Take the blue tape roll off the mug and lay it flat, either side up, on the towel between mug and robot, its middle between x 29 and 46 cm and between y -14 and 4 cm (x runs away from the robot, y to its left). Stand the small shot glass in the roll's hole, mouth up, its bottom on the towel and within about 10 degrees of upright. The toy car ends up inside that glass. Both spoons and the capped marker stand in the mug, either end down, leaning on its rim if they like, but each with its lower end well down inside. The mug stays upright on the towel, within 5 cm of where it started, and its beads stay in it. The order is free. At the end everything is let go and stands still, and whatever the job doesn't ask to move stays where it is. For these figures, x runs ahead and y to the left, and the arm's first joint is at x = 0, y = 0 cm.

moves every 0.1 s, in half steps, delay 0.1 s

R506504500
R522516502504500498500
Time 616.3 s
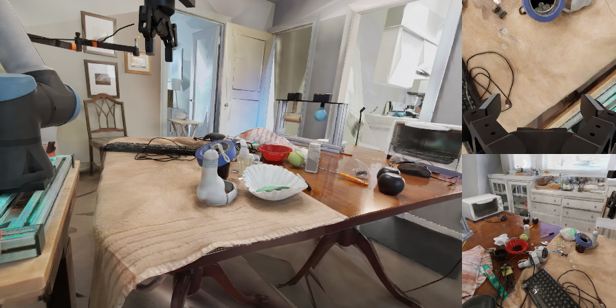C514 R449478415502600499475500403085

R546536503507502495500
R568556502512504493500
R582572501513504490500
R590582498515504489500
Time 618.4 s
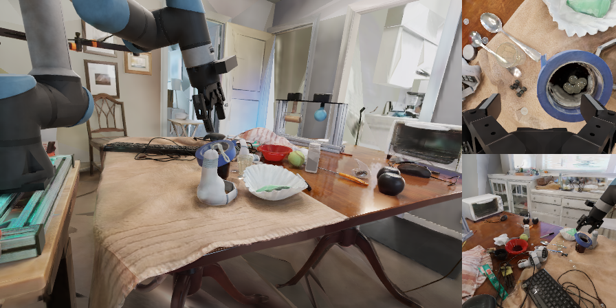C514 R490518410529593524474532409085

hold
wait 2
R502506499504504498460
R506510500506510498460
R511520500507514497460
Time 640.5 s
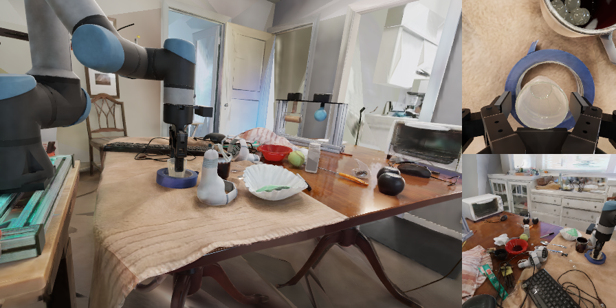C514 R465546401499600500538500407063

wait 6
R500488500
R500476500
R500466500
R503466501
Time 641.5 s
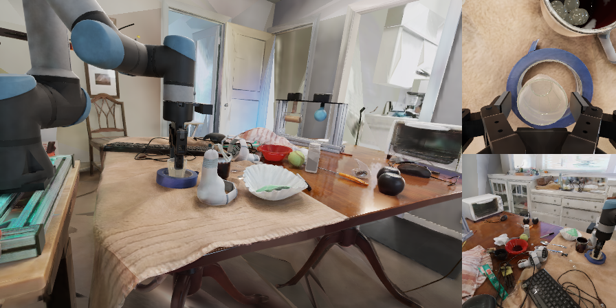C514 R464544401499600500538500407064

R503464501
R504464500
R502464499
R502476499
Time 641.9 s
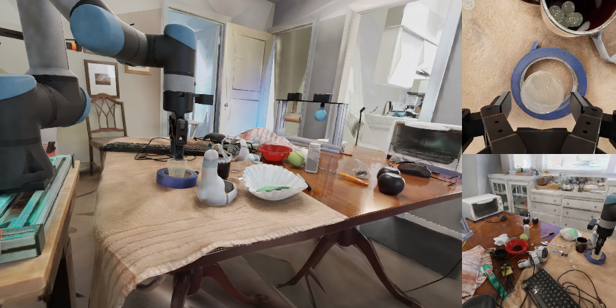C514 R464538401499600500538500407064

R502476499499500498480
R504472498499500498480
R504470500499500498482
R503470501
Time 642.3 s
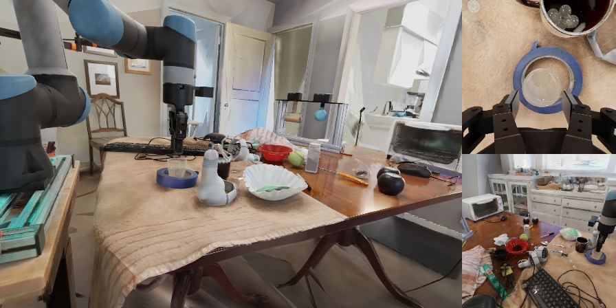C514 R464533401499600500538500407046

R502468499
R502470499
R504482498
R502492499
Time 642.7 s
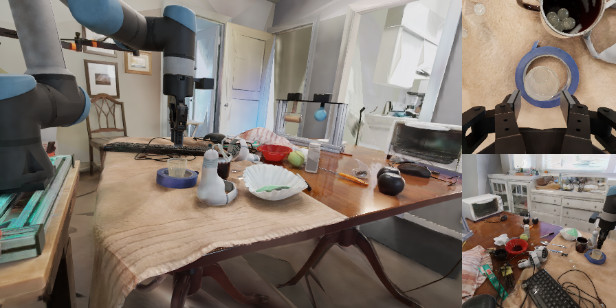C514 R464529401499600500538500407044

R502496499
R502496499
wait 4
R511498506503498501500
R538496523507492506500
R572496548512486513500
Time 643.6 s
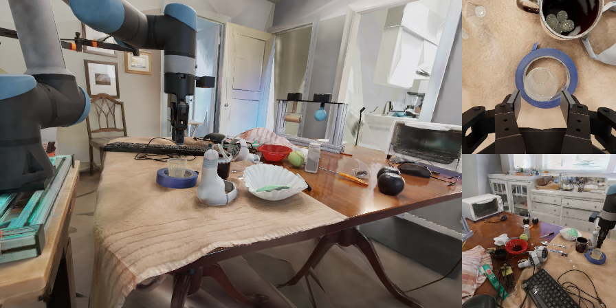C514 R466528402499600500538501408044

R599502574514480518500
R611512593517478521500
R612524603517476521500
R598534602515478522500
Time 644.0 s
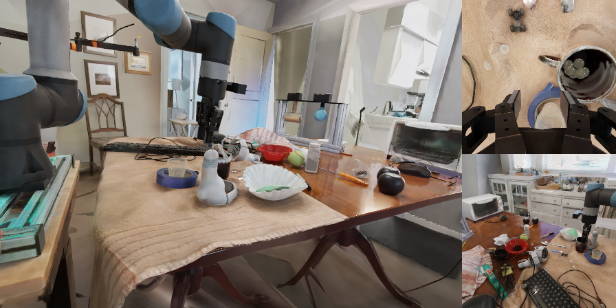C514 R484528415488599509548514414044

R578538589512482519500
R547530561507488512500
R521516530504496505500
R504506509
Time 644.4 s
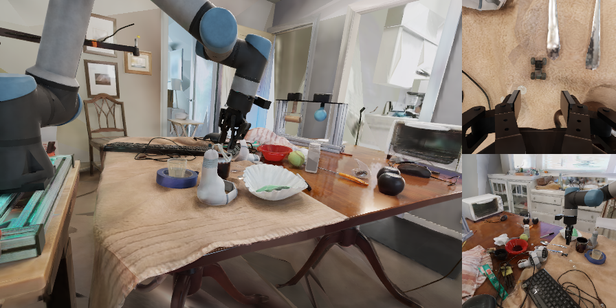C514 R497534429477596513555524420044

hold
hold
hold
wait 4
R496512502501500502486
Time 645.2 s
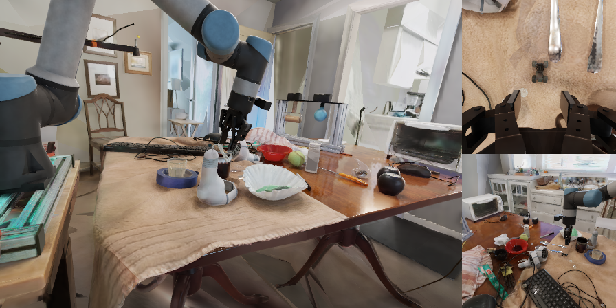C514 R497534430477596514555525420044

R493522503499500503486
R491530504499500503488
R489532505
R489534505
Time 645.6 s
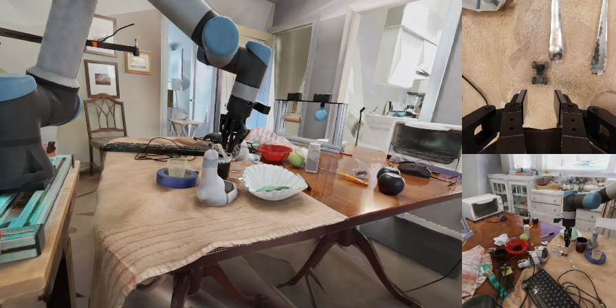C514 R496538430476596514555525420030

R487534505499500503500
R489534505
R487534505
R487534505499502503500
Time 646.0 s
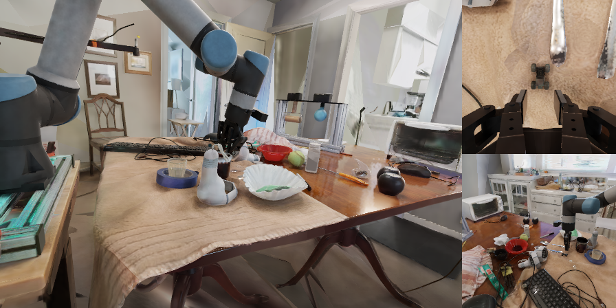C514 R495543431475596513554525420030

R489530505
R489530505
R489532505
R487534505
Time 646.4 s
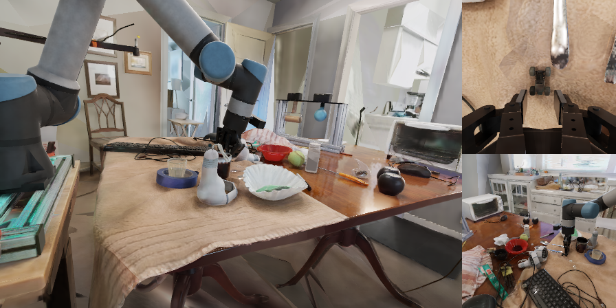C514 R494549432475596513554525419030

R489524505
R490514502
R494508500
R496506500
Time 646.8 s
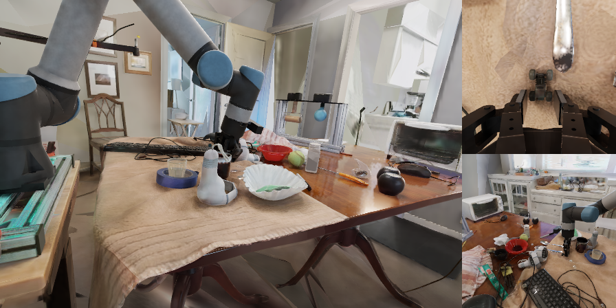C514 R493552433475596513554525419030

R496504500
R496502500501500502470
R496502500501500502470
R498502501501500502472
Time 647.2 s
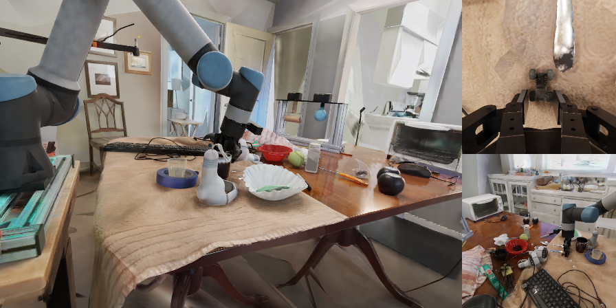C514 R492553433474596513553526420026

R500500500500500500476
R500500500500500500476
R500500500500500500476
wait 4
R502494499
R502488499
R504476498
R506468498
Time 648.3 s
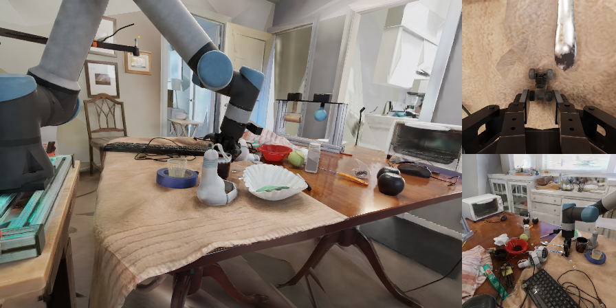C514 R492552433473595513553526420024

R507464497
R507464497
R507474497
R507472497
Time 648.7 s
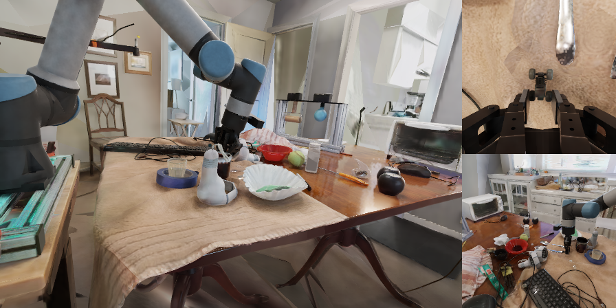C514 R492547432473595514553526420024

R507470497
R507462497
R509462496
R509462496
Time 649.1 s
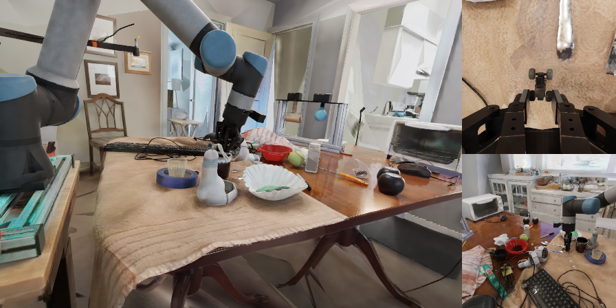C514 R493542432473595514553526420024

R509464496
R507464497
R507464495
R507470495
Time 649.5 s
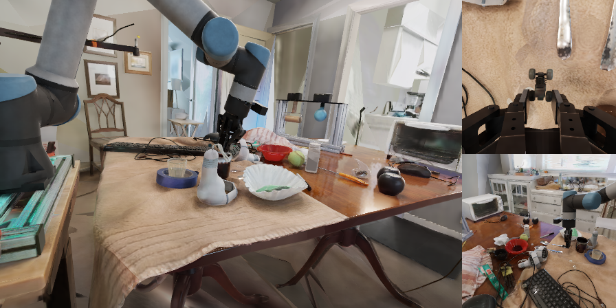C514 R494536432473595514553527420024

R506482498
R506492498
R504494498
R504494498
